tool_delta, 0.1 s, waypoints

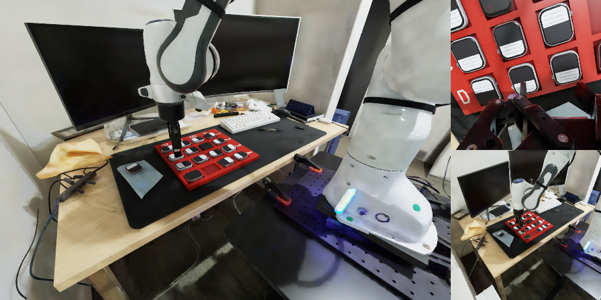R -160 302 503, -3 100 2, 32 3 -95, 66. Camera 368, 0 52 86, 100 -1 0

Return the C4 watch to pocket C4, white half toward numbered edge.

R455496504496502524501
